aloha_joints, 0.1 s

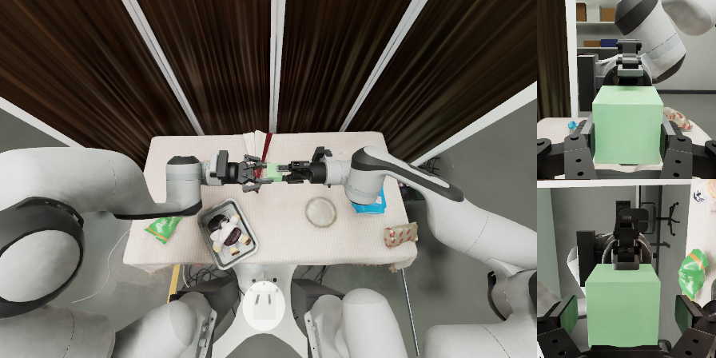R joints 97 -71 -104 -139 29 135 -79, 460 -53 238, -4 100 0, 0 0 -100, 76. L joints 33 22 -36 -136 -86 102 109, 462 -19 238, 2 -100 1, -100 -2 0, 45. Camera 182 -19 861, 38 0 -92, 2 -100 1
[0.578, 0.386, -0.629, -2.374, -1.509, 1.783, 1.904, 0.53, 1.701, -1.234, -1.808, -2.419, 0.501, 2.360, -1.378, 0.89]

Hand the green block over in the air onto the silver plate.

[0.578, 0.386, -0.629, -2.374, -1.509, 1.783, 1.904, 0.05, 1.691, -1.236, -1.796, -2.438, 0.524, 2.396, -1.388, 0.42]
